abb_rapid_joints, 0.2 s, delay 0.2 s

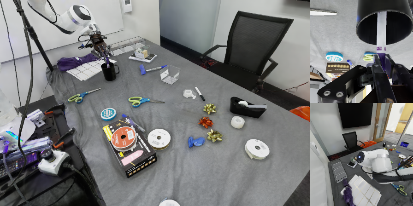R joints 55 41 -23 -96 -22 106 135, 533 221 147, 0 -69 -72, 100 -1 1, 14. Camera 256 -730 615, 40 63 -67, 82 -58 -5
MoveAbsJ [55.3,40.5,-22.6,-96.0,-21.7,106.4,134.8], vmax, fine, tool0;
g_MoveTo 13.9;

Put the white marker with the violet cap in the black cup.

MoveAbsJ [54.7,40.9,-22.1,-95.3,-21.0,106.1,134.7], vmax, fine, tool0;
g_MoveTo 0.0;
